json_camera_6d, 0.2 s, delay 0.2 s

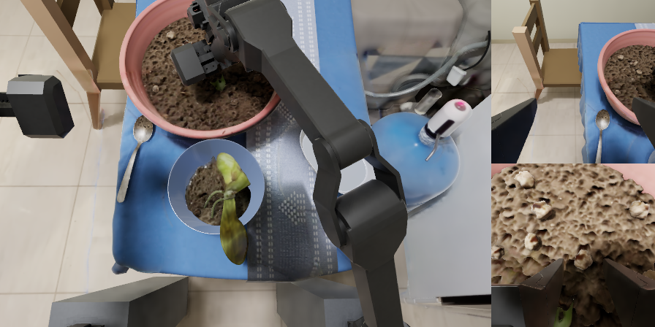R -50 -209 609, -26 -18 95, 89 -43 16, 35. L -282 -96 379, -3 -56 83, 100 0 4, 86. Camera 632, 3 -28 -96
{"right": {"position": [-0.050, -0.209, 0.609], "rotation": [-0.383, -0.882, -0.275, 0.887, -0.434, 0.157], "gripper": 0.035}, "left": {"position": [-0.282, -0.096, 0.379], "rotation": [0.026, -0.831, -0.556, 0.999, 0.003, 0.041], "gripper": 0.086}}

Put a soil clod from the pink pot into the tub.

{"right": {"position": [-0.054, -0.212, 0.622], "rotation": [-0.381, -0.882, -0.277, 0.888, -0.433, 0.157], "gripper": 0.000}, "left": {"position": [-0.282, -0.096, 0.379], "rotation": [0.026, -0.830, -0.557, 0.999, 0.004, 0.041], "gripper": 0.086}}
